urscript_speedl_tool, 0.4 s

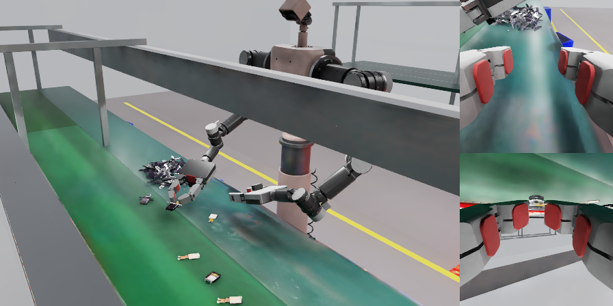R -234 791 1558, -41 32 -85, 90 -2 -44, 16. L 46 782 1610, -48 37 79, 86 2 51, 76. Base. Camera 855, 0 34 94, 100 0 0

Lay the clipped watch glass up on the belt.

speedl(in_tool([-0.017, -0.027, 0.047, 0.20, 0.00, 0.07]), a=5) # right
rq_move(219) # right
speedl(in_tool([0.015, -0.005, -0.001, 0.00, 0.02, 0.00]), a=5) # left
rq_move(74) # left
set_base([0.000, 0.000, 0.000])
